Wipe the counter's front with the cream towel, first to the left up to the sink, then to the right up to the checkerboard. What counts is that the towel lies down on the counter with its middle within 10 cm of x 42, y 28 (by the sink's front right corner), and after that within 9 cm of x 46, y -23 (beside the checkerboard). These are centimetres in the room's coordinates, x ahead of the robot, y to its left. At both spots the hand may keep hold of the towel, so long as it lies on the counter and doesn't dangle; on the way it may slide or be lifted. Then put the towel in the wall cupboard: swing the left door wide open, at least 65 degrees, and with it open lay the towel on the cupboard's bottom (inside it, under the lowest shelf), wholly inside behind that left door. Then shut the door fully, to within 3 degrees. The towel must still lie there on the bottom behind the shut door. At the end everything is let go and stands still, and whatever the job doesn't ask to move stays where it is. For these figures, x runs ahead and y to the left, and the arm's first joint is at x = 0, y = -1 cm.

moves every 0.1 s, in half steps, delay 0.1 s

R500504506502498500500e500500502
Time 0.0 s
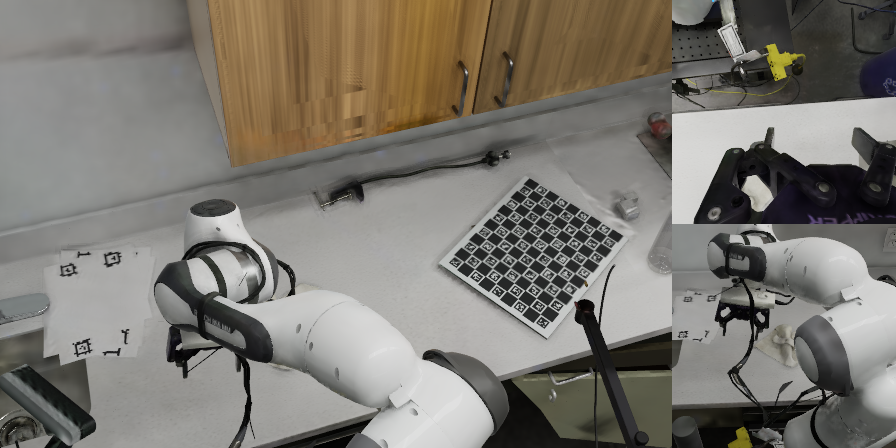C550 R441811421491595472404484477088e522718351

R504512526505492503500e495498511
R509528554511484505500e488498522
R515542578515478506500e483498535
R519550594519472505500e479498542
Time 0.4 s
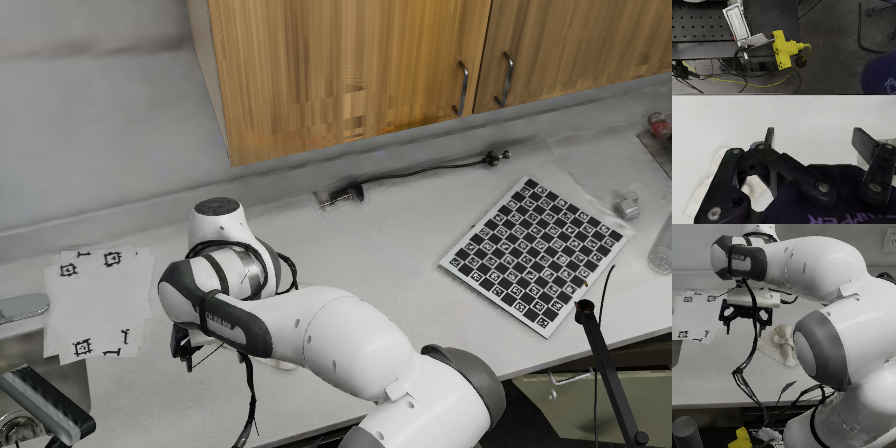C550 R442815429490597476407483468088e521718354

R525554603523466506500e478500546
R532560611526460504500e478502552
R537564613526456503500e479504557
R540564611525454500500e478506561
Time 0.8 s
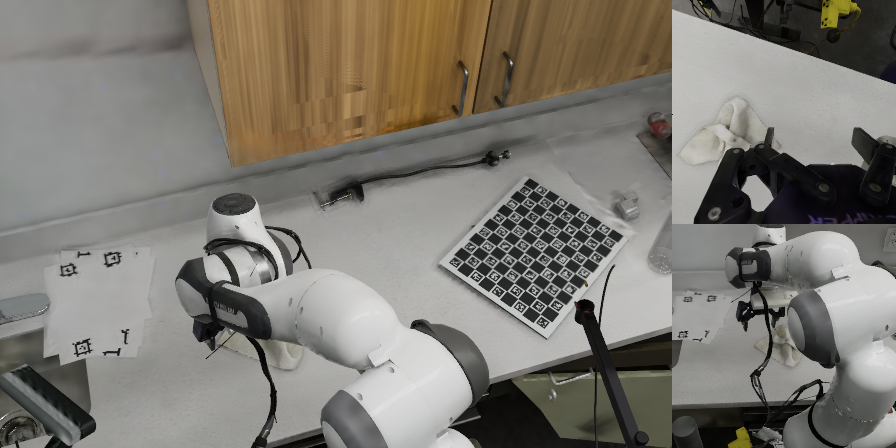C550 R448826451491599491420487441088e517718364

R541560605525454498500e481508557
R542556595523456498500e484510554
R537552582522458495500e485510550
R532546568518462494500e489510545
